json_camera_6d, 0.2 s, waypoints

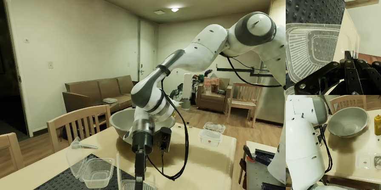R -11 266 407, -7 66 -74, -3 -75 -66, 3. Camera 463, 2 -97 -23
{"arm": {"position": [-0.011, 0.266, 0.407], "rotation": [0.997, 0.025, -0.068, -0.026, -0.747, -0.664], "gripper": 0.003}}

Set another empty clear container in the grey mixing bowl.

{"arm": {"position": [-0.009, 0.204, 0.407], "rotation": [0.993, 0.018, -0.113, -0.067, -0.708, -0.703], "gripper": 0.000}}
